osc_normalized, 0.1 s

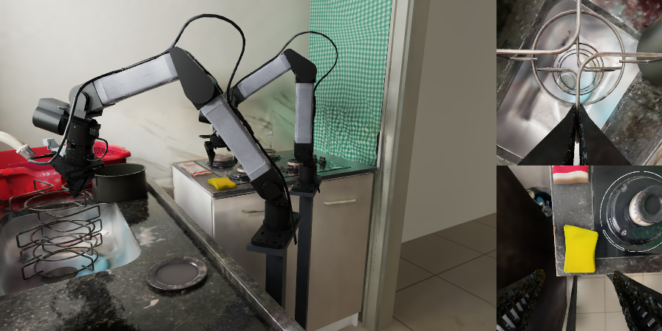R 307 -172 75, 25 -25 -94, -72 -70 0, 93. L 485 329 91, 36 -7 -93, -18 -98 0, 5. Camera -186 922 348, 33 -91 -23, -94 -34 0

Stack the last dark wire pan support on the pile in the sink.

[0.001, 0.000, 0.002, 0.000, 0.000, 0.000, -0.99, 0.000, 0.003, 0.002, 0.000, 0.000, 0.000, 1.00]
